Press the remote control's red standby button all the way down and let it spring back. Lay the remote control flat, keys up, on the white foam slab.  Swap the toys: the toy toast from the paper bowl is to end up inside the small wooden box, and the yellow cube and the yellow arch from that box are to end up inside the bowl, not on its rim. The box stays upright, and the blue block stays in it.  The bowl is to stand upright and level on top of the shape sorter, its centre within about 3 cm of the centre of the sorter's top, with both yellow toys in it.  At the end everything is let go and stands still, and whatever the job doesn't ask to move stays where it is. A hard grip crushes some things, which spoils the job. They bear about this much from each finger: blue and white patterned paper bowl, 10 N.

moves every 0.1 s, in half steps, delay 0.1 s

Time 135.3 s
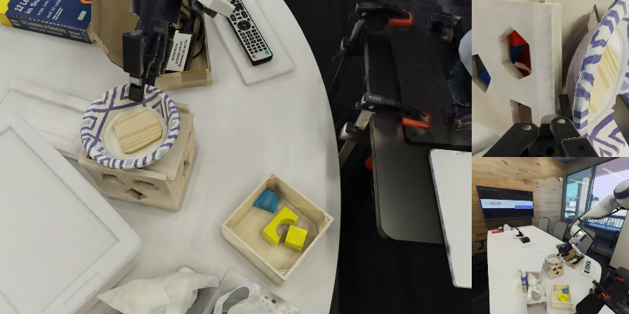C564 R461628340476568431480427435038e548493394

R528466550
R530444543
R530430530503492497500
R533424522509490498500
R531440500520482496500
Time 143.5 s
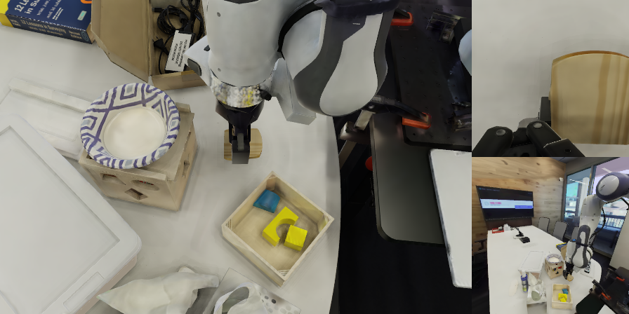C564 R500658334499600499502499400063e538490343

R488558492
R489530493
R491510492
R492502493
R495498494
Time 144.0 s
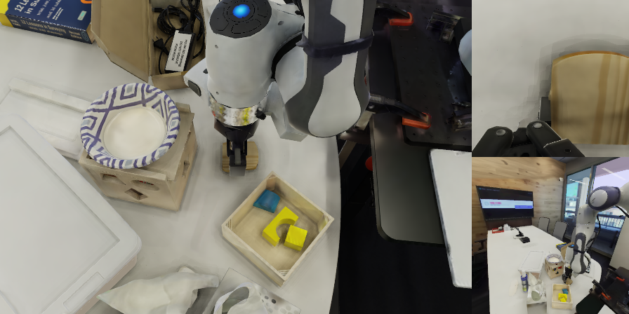C564 R499667334498600499503499400063e532500342

R499500496
R502500496
R502500496
hold
hold
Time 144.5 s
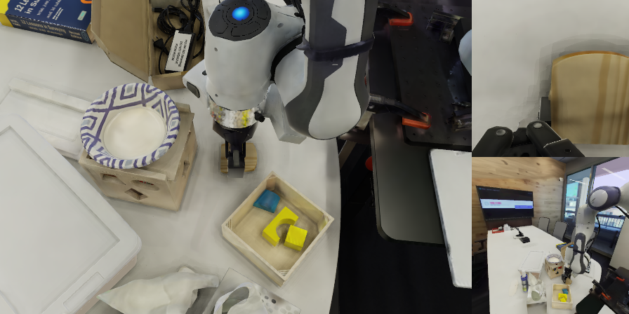C564 R498667333498600500502500400063e532500341

hold
hold
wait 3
R503504500502498499516
R503508500502498499516
R501506502502498499516
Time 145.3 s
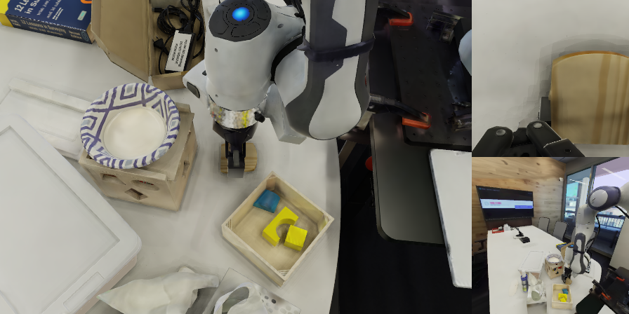C564 R498667333498600500502500400066e533500340

R500504500500500500509
R500456500
R500408500
R503366497
R513334494500502497500
